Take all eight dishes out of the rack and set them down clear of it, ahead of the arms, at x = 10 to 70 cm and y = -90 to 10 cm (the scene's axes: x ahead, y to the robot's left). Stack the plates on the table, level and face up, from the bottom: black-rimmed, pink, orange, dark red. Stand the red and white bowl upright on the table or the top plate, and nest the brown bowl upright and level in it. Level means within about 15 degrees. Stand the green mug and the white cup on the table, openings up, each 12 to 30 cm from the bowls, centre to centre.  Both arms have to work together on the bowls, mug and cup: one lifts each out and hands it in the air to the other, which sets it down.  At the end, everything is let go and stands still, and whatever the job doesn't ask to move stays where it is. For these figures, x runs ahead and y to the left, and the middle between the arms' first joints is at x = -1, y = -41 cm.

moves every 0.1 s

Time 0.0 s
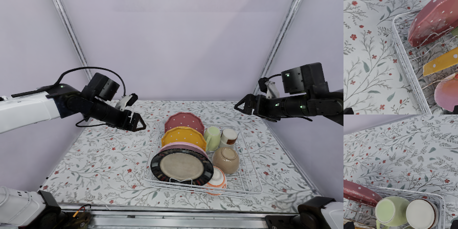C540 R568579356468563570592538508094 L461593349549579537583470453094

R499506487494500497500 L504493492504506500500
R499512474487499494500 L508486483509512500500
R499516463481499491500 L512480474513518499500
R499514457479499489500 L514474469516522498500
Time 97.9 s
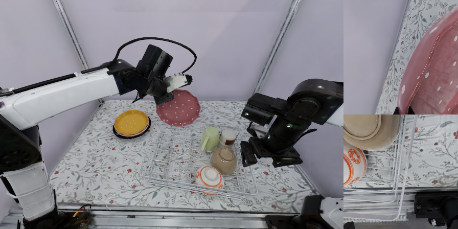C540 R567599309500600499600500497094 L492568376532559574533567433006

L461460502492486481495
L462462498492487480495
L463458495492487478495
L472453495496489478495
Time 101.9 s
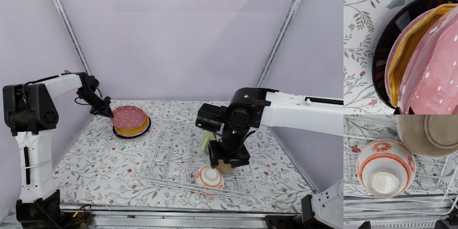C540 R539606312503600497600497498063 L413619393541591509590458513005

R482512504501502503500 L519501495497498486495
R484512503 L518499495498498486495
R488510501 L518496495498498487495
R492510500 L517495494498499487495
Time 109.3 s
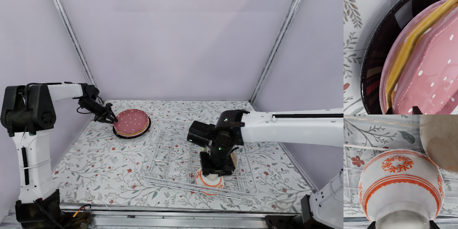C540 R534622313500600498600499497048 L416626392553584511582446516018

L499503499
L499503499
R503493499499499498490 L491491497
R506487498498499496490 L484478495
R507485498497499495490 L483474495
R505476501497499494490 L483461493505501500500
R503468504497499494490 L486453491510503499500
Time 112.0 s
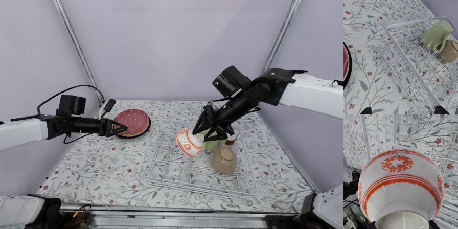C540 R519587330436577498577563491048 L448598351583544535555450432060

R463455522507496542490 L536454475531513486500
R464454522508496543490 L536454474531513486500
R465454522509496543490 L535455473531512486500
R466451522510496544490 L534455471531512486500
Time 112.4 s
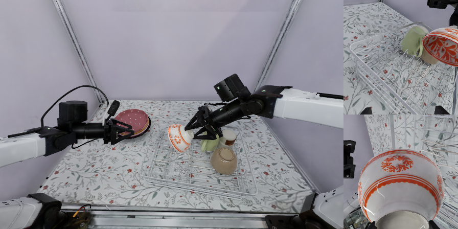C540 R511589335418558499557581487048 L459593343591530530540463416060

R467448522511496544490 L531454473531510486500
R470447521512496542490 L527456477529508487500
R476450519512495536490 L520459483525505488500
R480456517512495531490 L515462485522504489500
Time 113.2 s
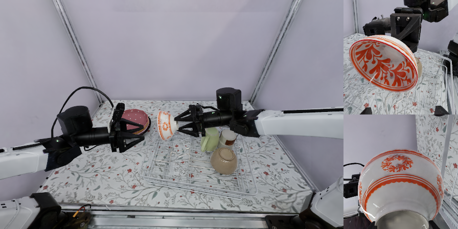C540 R500585343402520502520597487048 L472584332597512521523484404060

R495467506511496517490 L504475492514501493500
R496469505511496516490 L503477492514501493500
R497470505511497515490 L504478492513501493500
R497473505511497515490 L504478491513502493500
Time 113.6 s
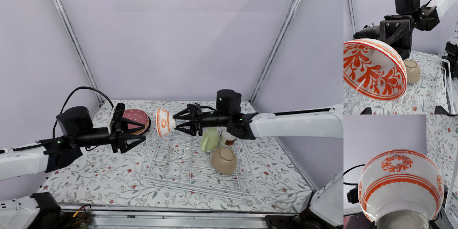C540 R498583344401512502512599488048 L474582331598509520521490403060

R498475504510497513490 L503480491512501493500
R499474503511497512490 L501481494511500494500
R501473501511497510490 L499482495509500494500
R502473501511497509490 L498482496508500495500
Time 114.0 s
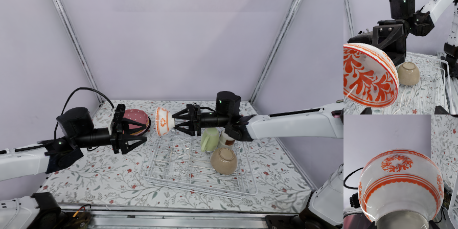C540 R497583345400509503508599488048 L475581330598507519519492402060

R502474501510497508490 L498483497508500495500
R502476501510497508490 L498483497508500495500
R502477501509498507490 L498484497507500495500
R501480502508499506490 L498486497506500496500
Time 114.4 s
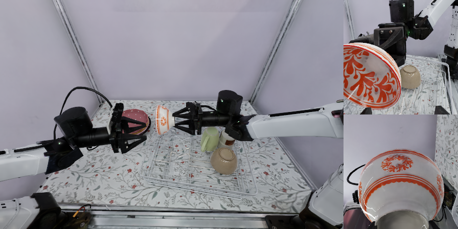C540 R498581344400505500505600492048 L475579330598504519519496402060

R501484502506500505490 L498491497504500497500
R500488502505500503490 L499496498
R499491502503500502490
R499494502 L501503501
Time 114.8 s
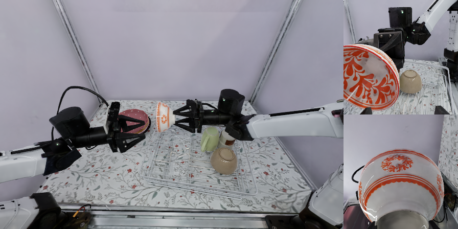C540 R498578344400502500502600496048 L475576329598501519519499402060

R499495502 L501502501
R499497501 L501502501
L501502501
L501502501
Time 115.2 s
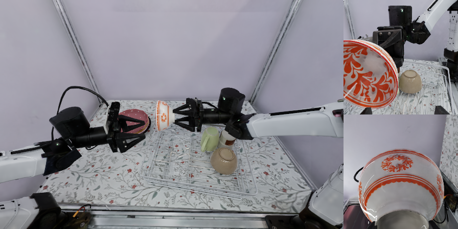C540 R498577345400501500501600497048 L475577329598501519519499402060

L501502501
L500502501
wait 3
L512501504
L521501507499499502500
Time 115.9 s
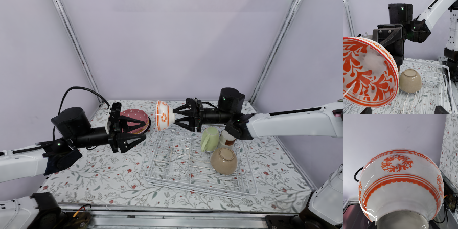C540 R498577345400501500501600497048 L476579329598502519519497402060

L525499508
L523489510503499499500
L518483510505498498500
L516484510505498498500
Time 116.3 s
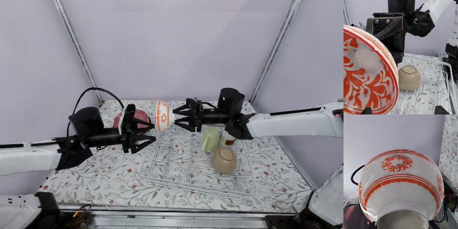C540 R498577345400502500502600496048 L483582331598507518519495402060

L515484508505499497500
L513483507505499497500
L510483506505499497500
L510482505506499497500
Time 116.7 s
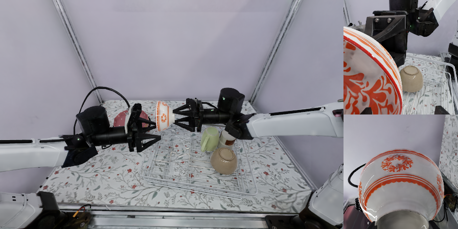C540 R498577345400502500502600496048 L486582332598508519520495402060

L510482505506500497500
L511484506505500497500
L509484505505500497500
L506483504505500496500
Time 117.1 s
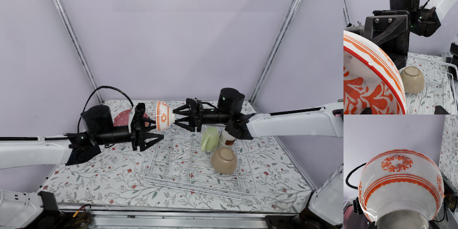C540 R498577345400502500502600496048 L488583333598509519520495402060

L504482502505500496500
L503481502505500496500
L503482502505500496500
L503482502505500496500
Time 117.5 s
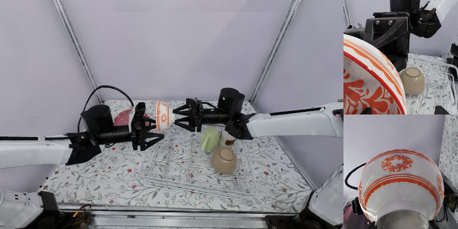C540 R498577345400502500502600496048 L489581334598508520520496402060

L503484501504500496500
L502489501503500498500
L501495500
hold
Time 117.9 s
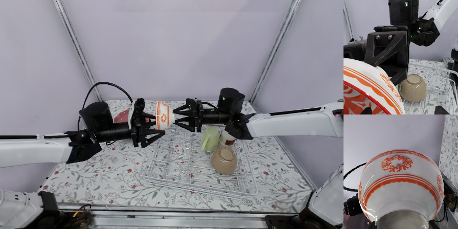C540 R498577345400502500502600496048 L490578334598504520520499402060

hold
L499502500
L499502500
L499502500
L499502500
L499502500
L499502500
L499502500
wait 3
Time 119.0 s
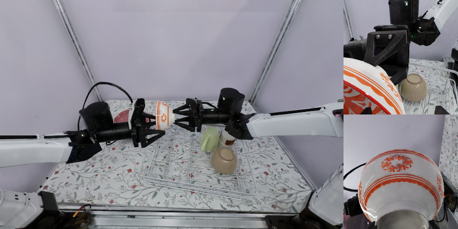C540 R498577345400502500502600496048 L490578334598505520520499402060

hold
L500500499500500500460
L500500499500500500460
L500500499500500500460
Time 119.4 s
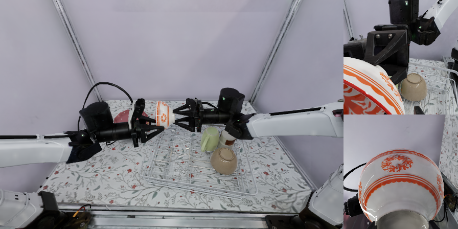C540 R498577345400502500502600496048 L490578334598505520520499402017

L499500500500500500479
L499500500500500500486
hold
L500500498
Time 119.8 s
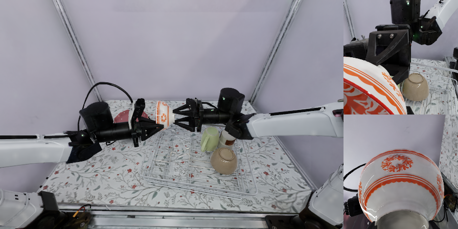C540 R498577345400502500502600496048 L489578334598505521521500402004

L500500498
L500500498
hold
R500500500501500500528
R500500500501500500528
R500499500501500500526
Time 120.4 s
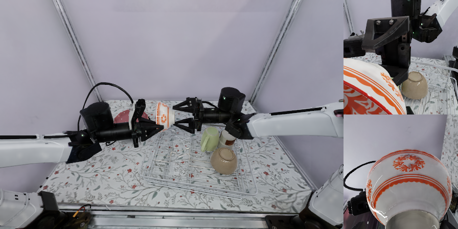C540 R498576345400501500501600498073 L489579334598507521521498402004

R500503500 L500497499
R500506501 L500496499
R500506501 L500496499
R500506501 L500497500
R515507500498500496500 L485499500502500502496
R530508499498500494500 L471502500502500507496
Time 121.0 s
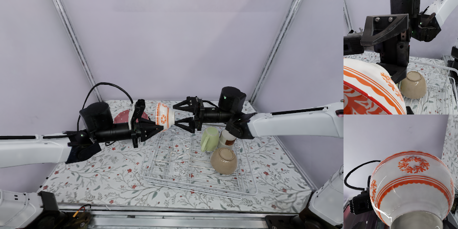C540 R499575345400501501501600500074 L488579334598507520520498402004

R532509498498500493500 L470503498502501508496
R533516494496499487500 L467511500502500514496
R529527489494497480500 L470524498501502521496
R528539487491497474500 L469536498499502528496
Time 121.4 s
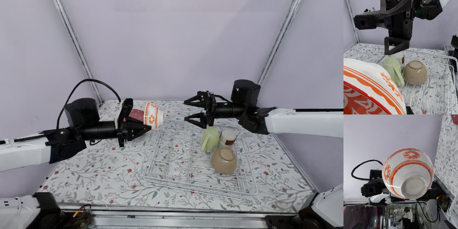C540 R509573346400508504509600503074 L478580333596517521521501402004

R529539487491497471500 L467535498500502531496
R530537488492498470500 L467530497502502531496
R530539485491498469500 L466529494502503531496
R532543483491498468495 L464532494502503532496
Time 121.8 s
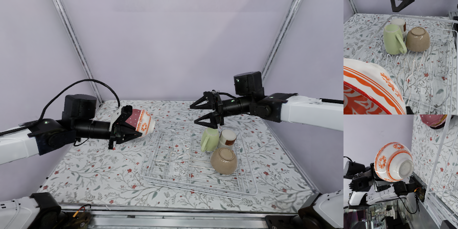C540 R516576345405531504531595504074 L468588333589542520520506402004

R533544483490499468495 L463534495501502533496
R535543482490499468500 L461533496502502533496
R536541482491500468500 L460533497501502533496
R536540482491500468500 L459534497501502533496
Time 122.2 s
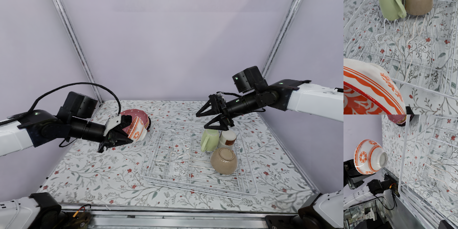C540 R524582342416555504555584503070 L459595332574564520516512402004

R537540482491500468500 L459534498500502534496
R537539483490501468500 L458534497500502534496
R536540483490501467500 L458531498500502534496
R536541483489501467500 L457530498501502533496
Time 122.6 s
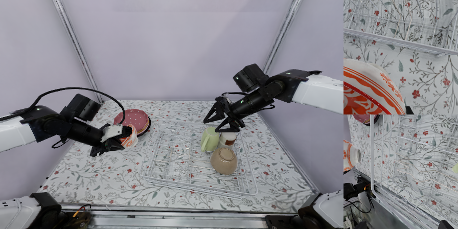C540 R533587341433574506574567502070 L448604331554582520512516402004

R537540483489501467500 L457530498501502533496
R536539481490500467500 L458530498500502534496
R534537480490500467500 L459532497500502534496
R534536480491500467500 L461535496499502535496
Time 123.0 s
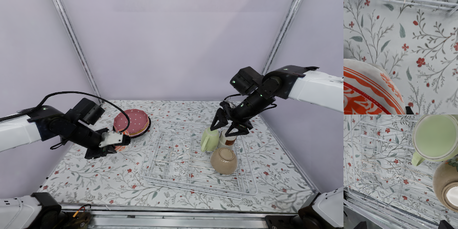C540 R541593339452587506587549500070 L440611331533592522508520402004

R534536481491501467500 L463538495498502534496
R534537482491501467500 L467542494497501530496
R532536483491501469500 L471543494497501526496
R526530485491502475500 L478532496498501519496
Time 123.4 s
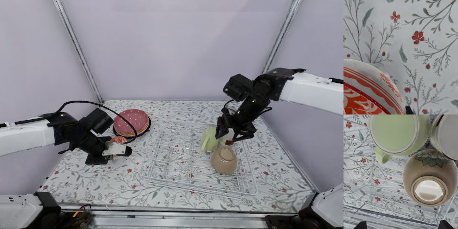C540 R548600336477597504597523500070 L433622330510597520501520402004

R522529487492502479500 L485524499499501513496
R518528487492503482500 L489519501500500509496
R516530486492503483500 L490519499499500508496
R515531485491503484500 L489519497498500508496
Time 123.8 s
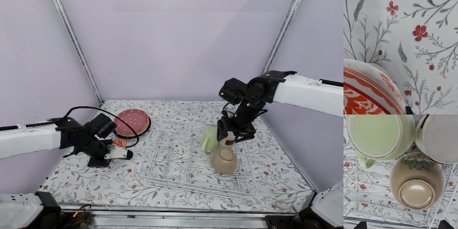C540 R551603337487599506599513500070 L432626330506597522500522402004

R515530484490503485500 L490516496498501508496
R514529485491503487500 L490514496498501507496
R512528485491503489500 L490513496498501507496
R512529484491503489500 L490513495497500507496
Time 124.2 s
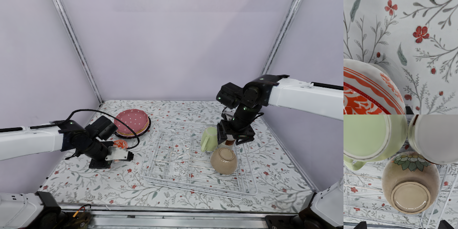C540 R552606336492600505600508499070 L432629331506597523500523403004

R510529486491503490500 L489514495497500507496
R510526486491502491500 L489512495497500507496
R509524486491502491500 L489511494497500508496
R510521486492502492500 L489509494496500508496
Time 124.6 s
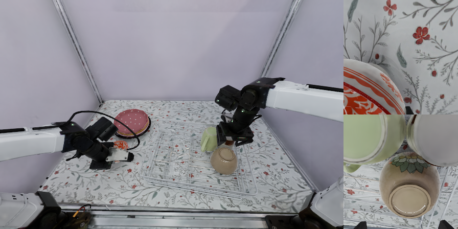C540 R552608336494600505600506499070 L432630331506597523500523403004

R510520486492502492500 L489508494496500508496
R510520486492502492500 L489508494496500507496
R510519485492502492500 L489507494497500507496
R509516487492502493500 L490506494497500507496
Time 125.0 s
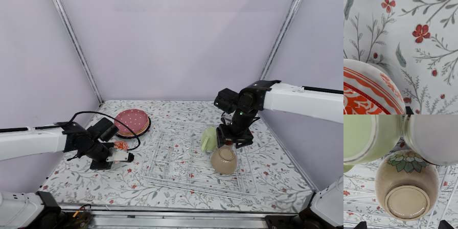C540 R553611335497600502600503498070 L431631331504597522500522403004

R506510491494502495500 L491505494497501506496
R505504494497501497500 L493504494497501504496
R504500495 L496502496
R503499496 L498500498
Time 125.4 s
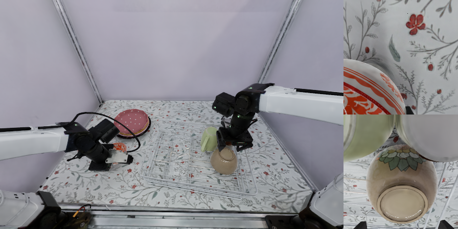C540 R554614334500600499600500497070 L430632330500598520499520402004

R501498498
R500498499
R500498500
R499498500
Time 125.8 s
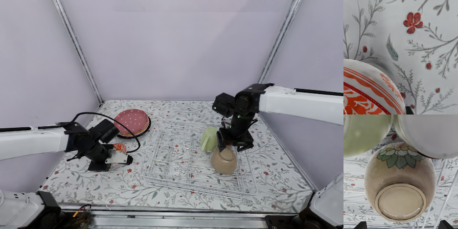C540 R554614333501600498600499497070 L429632329500598519498519402004

R499498501
R499498501
R500498501
R500498501
R499498501
hold
R500498501
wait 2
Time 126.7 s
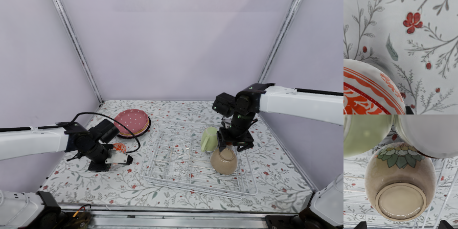C540 R554613333500600498600499497070 L429632329500598519498519402004

hold
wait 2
R499507501 L501501501
R499512501 L500502501
R499516501 L500502501
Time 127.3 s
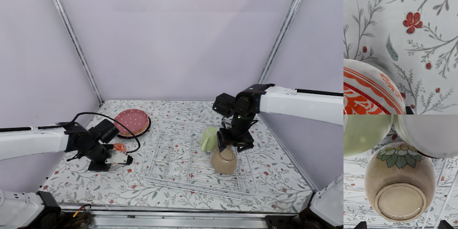C540 R555614333501600498600499497070 L429632329500598519498519402004

R499516501 L500503501
R497515503 L501503501
R497512504 L501503500
R497512503 L500503500
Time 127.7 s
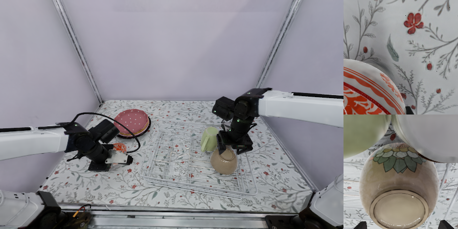C540 R555617332500600498600499497070 L429632329500598520498520402004

R497513503 L500503500
R498515502 L500503500
R498512502 L500503500
R498510502 L500503500500500500520
